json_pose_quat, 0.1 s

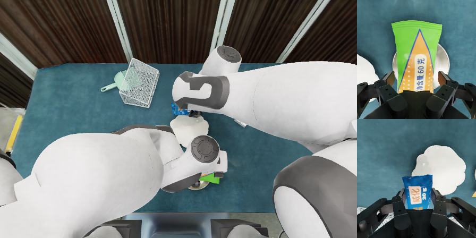R 502 -69 110, 0 25 -97, -100 0 0, 47. L 271 -79 53, 3 0 -100, -100 6 -3, 85. Camera 138 -15 843, 39 0 -92, -1 -100 0
{"right": {"position": [0.502, -0.069, 0.110], "rotation": [0.087, -0.700, 0.703, 0.091], "gripper": 0.047}, "left": {"position": [0.271, -0.079, 0.053], "rotation": [0.010, -0.687, 0.727, -0.012], "gripper": 0.085}}

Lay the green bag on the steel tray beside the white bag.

{"right": {"gripper": 0.030}, "left": {"position": [0.272, -0.080, 0.039], "rotation": [0.013, -0.686, 0.728, -0.014]}}
